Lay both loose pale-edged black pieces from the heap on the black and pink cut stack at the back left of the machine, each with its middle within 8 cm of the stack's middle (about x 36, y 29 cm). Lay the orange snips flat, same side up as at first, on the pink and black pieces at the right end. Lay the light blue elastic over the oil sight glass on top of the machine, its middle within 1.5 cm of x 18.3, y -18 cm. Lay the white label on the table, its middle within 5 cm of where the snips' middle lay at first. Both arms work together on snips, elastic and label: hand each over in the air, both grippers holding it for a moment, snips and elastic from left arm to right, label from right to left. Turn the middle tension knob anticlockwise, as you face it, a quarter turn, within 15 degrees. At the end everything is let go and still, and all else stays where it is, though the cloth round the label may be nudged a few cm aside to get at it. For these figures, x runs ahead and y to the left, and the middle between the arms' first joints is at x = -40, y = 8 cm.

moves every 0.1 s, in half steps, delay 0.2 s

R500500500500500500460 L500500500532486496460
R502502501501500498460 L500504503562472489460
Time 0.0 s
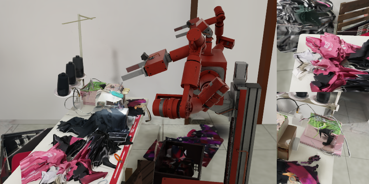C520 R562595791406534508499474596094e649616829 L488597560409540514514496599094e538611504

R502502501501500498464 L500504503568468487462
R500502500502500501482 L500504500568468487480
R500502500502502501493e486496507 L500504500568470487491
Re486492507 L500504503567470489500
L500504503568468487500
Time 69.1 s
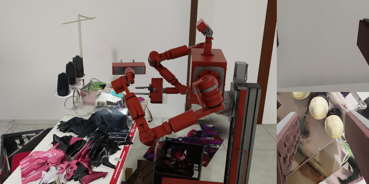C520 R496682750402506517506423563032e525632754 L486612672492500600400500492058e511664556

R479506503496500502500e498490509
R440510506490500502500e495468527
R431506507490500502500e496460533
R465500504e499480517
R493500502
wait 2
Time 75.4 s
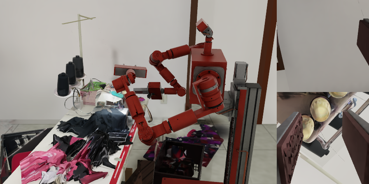C520 R494683749402506517484426435028e526629745 L491627681496517598402481499058e509661560

L521676537439524566500e478458539
L507680514433530569500e478454544
L489678488431536572500e480450548
L469668463427538574500e484448547
L448648440425540573500e485448548
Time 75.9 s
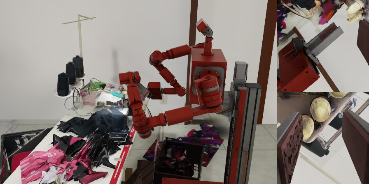C520 R494683749402506517484426435028e526629745 L494674688491567574436440547058e503650570

L433620425426540568500e490450546
L421588417430536561500e493454542
L415558417433534554500e496458539
L420534421440528546500e498464533
L431512436452522535500e499472526
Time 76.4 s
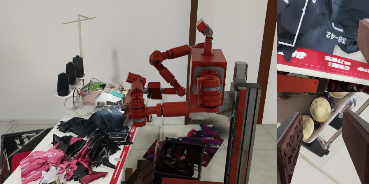C520 R494683749402506517484426435028e526629745 L476705668459588525495470595058e500638581

L448502453465516526500e500478518
L471498473480508514500e501488511
L489498491492502506500e500496506
hold
hold
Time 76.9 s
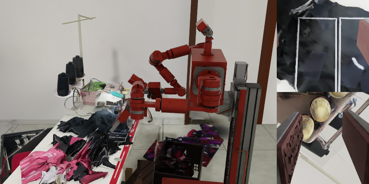C520 R494683749402506517484426435028e526629745 L465706657443582507511499599058e500633586

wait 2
L485534503e503520500
L457600501500502500500e508556499
L457612495e510562498
L484556494e505532497
L500512497
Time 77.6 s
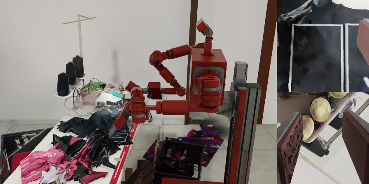C520 R494683749402506517484426435028e526629745 L458722657443582507511499599058e501638587

hold
hold
hold
L500502500500502500495
L500500500500502500495
L500500500500500500495
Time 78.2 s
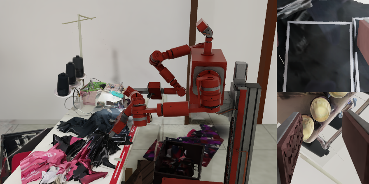C520 R494683749402506517484426435028e526629745 L457722658442581508512499599056e502641587

L500500500500500500495
L500500500500500500495
L500500500500500500495
L500500500500500500495
L500500500500500500495
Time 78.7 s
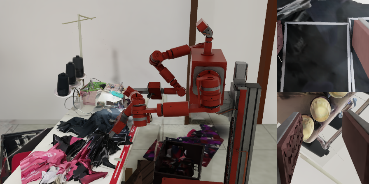C520 R494683749402506517484426435028e526629745 L457722657442581508512499599049e502641587

L500500500500500500495
L500500500500500500495
L500500500500500500495
L500500500500500500507
hold
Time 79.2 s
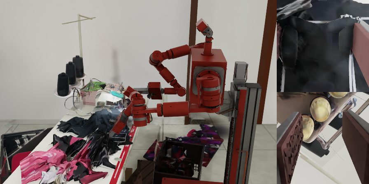C520 R494683749402506517484426435028e526629745 L457722657442581508512499599047e502641587

hold
hold
L497480500
L493460502
L484434500
L476412498
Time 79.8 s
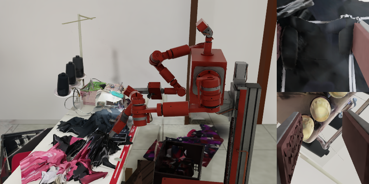C520 R494683749402506517484426435028e526629745 L457719657443582507512499599047e501638586

L457408492
L442412488500502503500
L430422480502502504500
L420430477502502504500
L423436476502502504500
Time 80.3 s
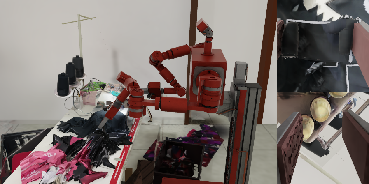C520 R494683749402506517484426435028e526629745 L445697654442581508514500599047e499627583

L427440478502502504500
L443454483
L458466488502500504500
L480482493
L494494498
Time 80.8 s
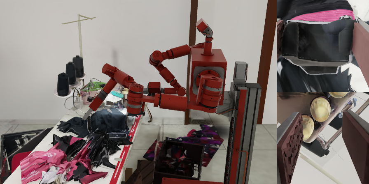C520 R494683749402506517484426435028e526629745 L427683649440579510515500599047e499622579

hold
hold
hold
hold
hold
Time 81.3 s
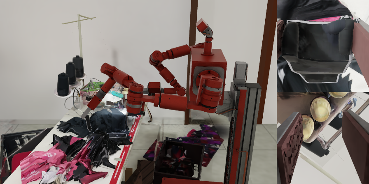C520 R494683749402506517484426435028e526629745 L427683648439579510516499599047e499622579

L494508500e499502504
L483530501501498498500e501512511
L466558503e502524520
L449580501503498500500e502536525
L439588495505498504500e505544528
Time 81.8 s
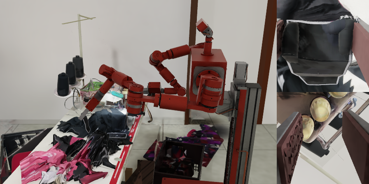C520 R494683749402506517484426435028e526629745 L422688648439579510514498599047e499624581

L428586489505498510500e508548528
L419574481503498515500e510552532
L420556477502500520500e512550532
L430540477500502521500e514546527
L442522482500502521500e513540524
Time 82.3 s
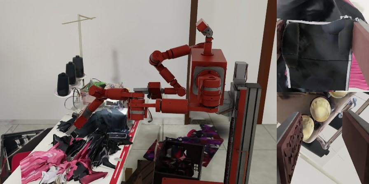C520 R494683749402506517484426435028e526629745 L402708644431571511513497599047e501635589

L456508487500502518500e510530519
L475504492499502510500e507518511
L491502498e504506508
hold
hold
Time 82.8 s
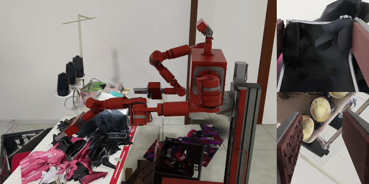C520 R494683749402506517484426435028e526629745 L392711640422562512515499599047e503643593

hold
hold
L500500500500500500514
L500500500500500500510
hold
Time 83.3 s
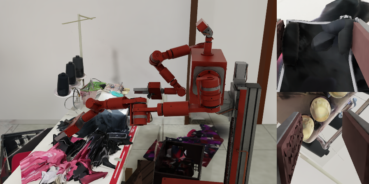C520 R494683749402506517484426435028e526629745 L392711641422562512515499599055e503643593

hold
hold
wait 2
L516472500
L530444502
L530432502497502503507
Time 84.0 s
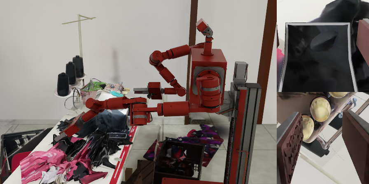C520 R494683749402506517484426435028e526629745 L395711642423563512515499599057e503639591

L533434507499500502507
L517460504
L503488500
hold
hold
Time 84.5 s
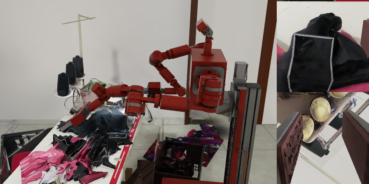C520 R494683749402506517484426435028e526629745 L400697644422561513516499599063e499625586

hold
L517504514501500498500e500496506
L562512553503500490500e503488518
L618522590505502478500e506478534
L666526607504502474500e511470546
L694524596499502473500e514468554
L700522570492502475500e517468554
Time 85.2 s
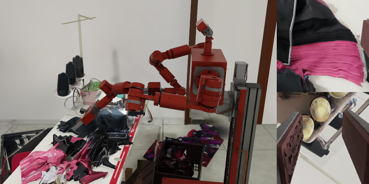C520 R494683749402506517484426435028e526629745 L423703659431571514515494599063e501622591

L678514541489502482500e520472551
L642508518488502490500e516476540
L585504504492502494500e511486525
L530500499e504494508
L504500498
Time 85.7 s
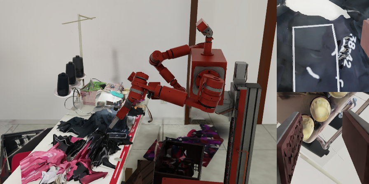C520 R494683749402506517484426435028e526629745 L466707670444582510516499599063e504615602

hold
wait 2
L489522501500498500500e502516507
L466568500500492500500e501552517
L454600495500490500500e506578521
L467584493500492500500e505564515
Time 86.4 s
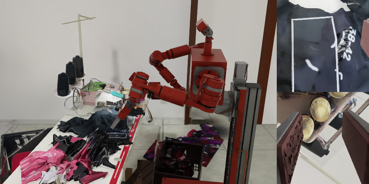C520 R494683749402506517484426435028e526629745 L462712670443582508512499599063e505618603

L488538495e505528507
L501508498
hold
hold
hold
